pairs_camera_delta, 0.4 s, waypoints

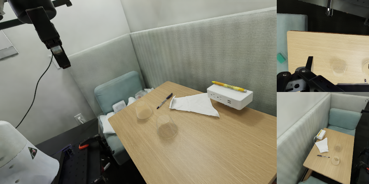R -172 -59 321, 35 89 29, -43 -12 89, 88. Camera 447, -34 -81 -47

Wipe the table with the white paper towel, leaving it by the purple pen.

position x=+152 y=-60 z=+80 rotation rx=+2.5 ry=-8.5 rz=-2.2
